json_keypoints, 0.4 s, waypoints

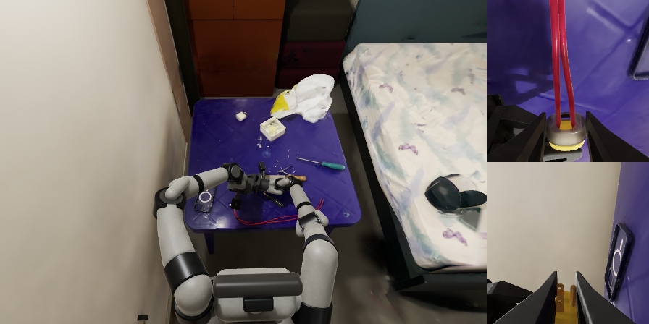R 517 24 93, 21 97 9, 6 8 -99, 16. L 473 30 99, 27 9 -96, 20 97 15, 34. Camera -81 36 1211, 53 -2 -85, -3 -100 1
{"right": {"points": [491.8, -92.5, 81.6, 516.3, 22.7, 110.6, 518.6, 25.6, 75.1]}, "left": {"points": [441.3, 19.6, 213.9, 478.9, 56.3, 102.8, 468.0, 4.4, 94.9]}}

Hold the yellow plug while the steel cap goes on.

{"right": {"points": [489.2, -87.0, 81.5, 512.5, 29.1, 103.7, 513.6, 30.9, 83.8]}, "left": {"points": [450.4, 10.7, 211.6, 494.7, 36.3, 102.6, 492.0, 16.9, 98.8]}}
